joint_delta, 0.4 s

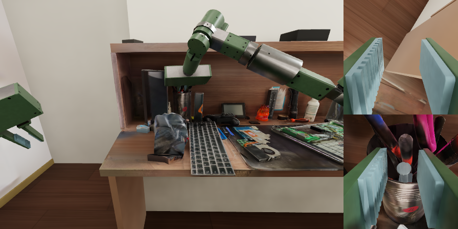R joints 25 89 16 -63 55 83 55, 760 -51 172, 86 6 -50, 9 -100 2, 23. L joints -28 45 -31 -118 -100 114 -109, 494 381 76, 56 -3 -83, 46 -82 34, 27. Torso joints 272. Camera 124 2 272, 95 -1 -33, -2 -100 -1

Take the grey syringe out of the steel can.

R495501498505497494497499 L500500500500500500500499
